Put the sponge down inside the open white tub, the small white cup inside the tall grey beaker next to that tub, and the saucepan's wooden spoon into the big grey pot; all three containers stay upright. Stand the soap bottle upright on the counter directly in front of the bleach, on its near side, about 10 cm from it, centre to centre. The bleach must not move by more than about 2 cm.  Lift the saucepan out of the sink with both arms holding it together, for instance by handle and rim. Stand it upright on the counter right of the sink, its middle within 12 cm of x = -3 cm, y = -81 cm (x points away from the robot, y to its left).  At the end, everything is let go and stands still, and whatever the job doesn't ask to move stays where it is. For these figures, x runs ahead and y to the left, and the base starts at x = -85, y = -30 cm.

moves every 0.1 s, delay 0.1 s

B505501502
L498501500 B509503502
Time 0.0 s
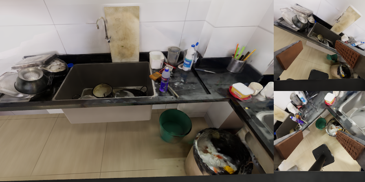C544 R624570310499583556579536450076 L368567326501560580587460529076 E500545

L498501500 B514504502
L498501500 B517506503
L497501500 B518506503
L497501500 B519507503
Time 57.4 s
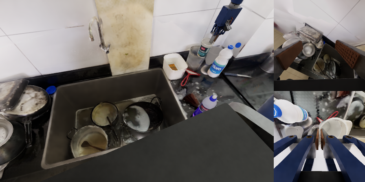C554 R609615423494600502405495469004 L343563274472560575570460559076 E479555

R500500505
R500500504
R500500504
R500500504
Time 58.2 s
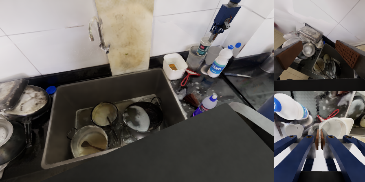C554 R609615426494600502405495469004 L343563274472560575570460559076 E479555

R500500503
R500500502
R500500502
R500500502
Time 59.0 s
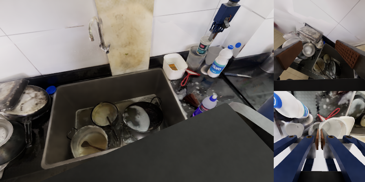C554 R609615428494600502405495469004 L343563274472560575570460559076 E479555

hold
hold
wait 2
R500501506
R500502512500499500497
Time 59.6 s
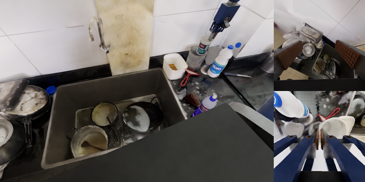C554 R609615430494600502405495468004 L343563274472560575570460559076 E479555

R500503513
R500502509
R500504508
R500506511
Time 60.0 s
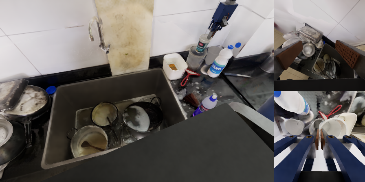C554 R609616434493600502406494468004 L343563274472560575570460559076 E479555

R500507512
R500507512
R500510508
R500513506
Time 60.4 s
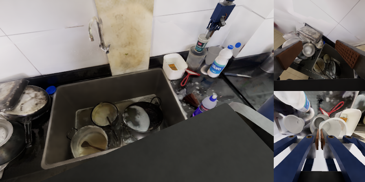C554 R609618439493600502406494468004 L343563274472560575570460559076 E479555

R500514505
R500514504
R500514502
R500515501
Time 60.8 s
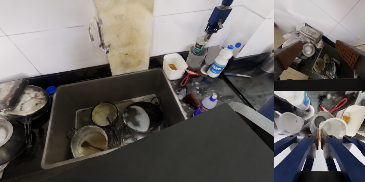C554 R609625441493600502406494468004 L343563274472560575570460559076 E479555

R500514500
R501514499
R501514499
R500515499
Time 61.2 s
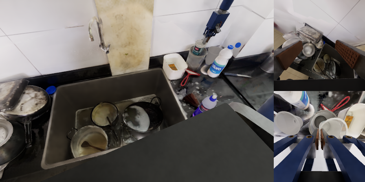C554 R609630441493600502406494468004 L343563274472560575570460559076 E479555

R500512499
R500512500
R500514500
R500515499
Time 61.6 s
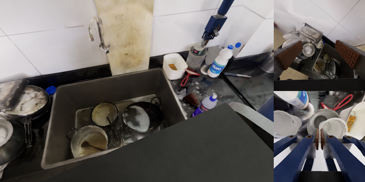C554 R609635441493600502406494468004 L343563274472560575570460559076 E479555

R500515500
R500514500
R500512499
R501511499
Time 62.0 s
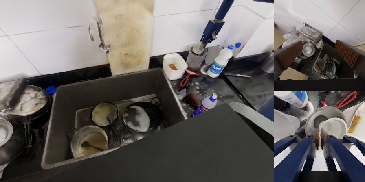C554 R609642441493600502406494468004 L343563274472560575570460559076 E479555

R500507500
R500507500
R500508500
R500508499
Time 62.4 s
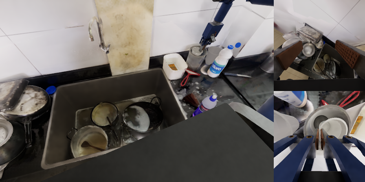C554 R609645441493600502406494468004 L343563274472560575570460559076 E479555

R500508500
R500507500
R500506499
R500506500
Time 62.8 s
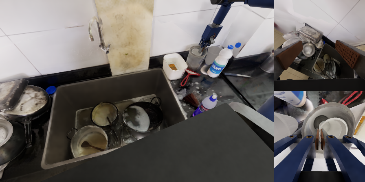C554 R609648441493600502406494468004 L343563274472560575570460559076 E479555

R500505500
R500505500
R500504500
R500504500
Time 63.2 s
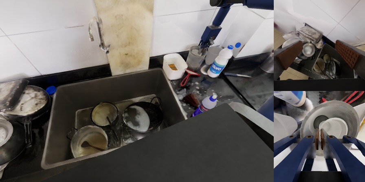C554 R609650441493600502406494468004 L343563274472560575570460559076 E479555

R500504500
R500503500
R500503500
R500503500
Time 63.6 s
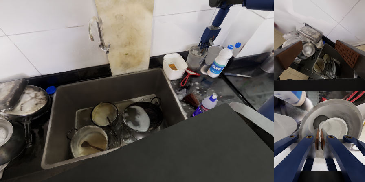C554 R609651441493600502406494468004 L343563274472560575570460559076 E479555

R500503499
R500502500
R500502500
R500503500
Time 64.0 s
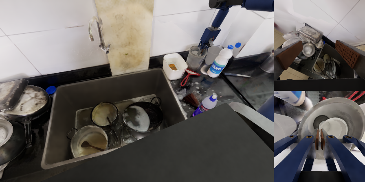C554 R609652441493600502406494468004 L343563274472560575570460559076 E479555

R500503500
R500503500
R500502500
R500502500
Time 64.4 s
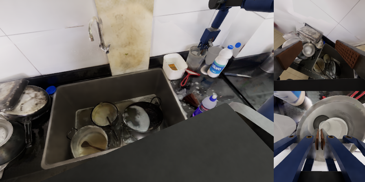C554 R609653441493600502406494468004 L343563274472560575570460559076 E479555

hold
hold
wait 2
R500501500500499500514
R500500500500499500512
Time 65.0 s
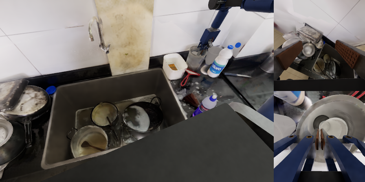C554 R609653441493600502406494467005 L343563274472560575570460559076 E479555

R500500500500500500510
hold
hold
hold
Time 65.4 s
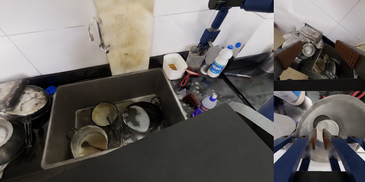C554 R609653441493600502406494467014 L343563274472560575570460559076 E479555

R500494500
R500488500
R500486500
R500486500
R500488501
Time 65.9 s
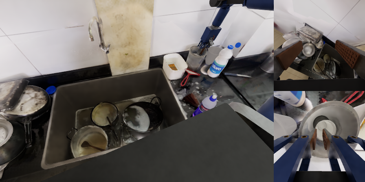C554 R609648440493600502406494467014 L343563274472560575570460559076 E479555

R500488501
R500487500
R501486500
R501486500
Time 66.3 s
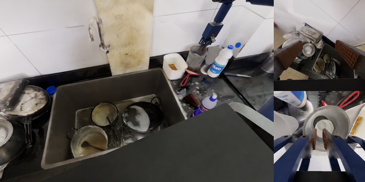C554 R609644440493600502406494467014 L343563274472560575570460559076 E479555

R500488501
R500488501500500500540
R500487500500500500540
R500486501500500501540
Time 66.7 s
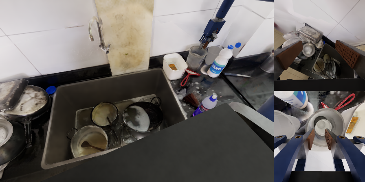C554 R609638440493600501406494467045 L343563274472560575570460559076 E479555

R500489501500500500530
R500495501500500500518
R500499500500500500508
hold
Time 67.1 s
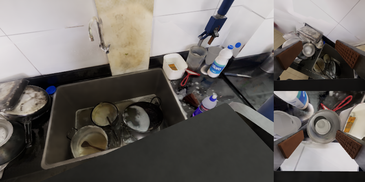C554 R609635441493600501406494467074 L343563274472560575570460559076 E479555

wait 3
R499500499
R496499495499500500500
R492498489498500501500
R488497484498500501500
